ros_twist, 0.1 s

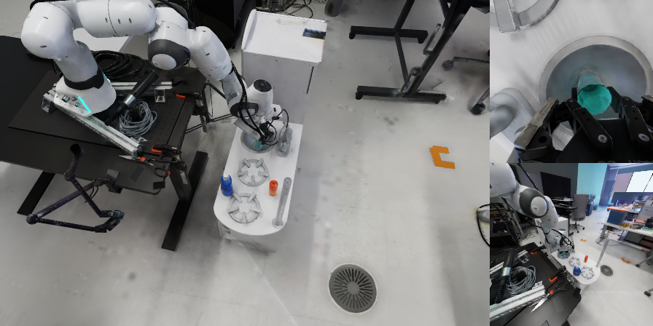R 584 210 2, 0 0 -100, -90 43 0, 49. Camera 760 -675 1266, -14 50 -85, 96 27 0

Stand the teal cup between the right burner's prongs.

twist: {linear: {x: 0.005, y: -0.104, z: 0.214}, angular: {x: 0.01, y: -0.01, z: -0.40}}
gripper: {position: 0.009}
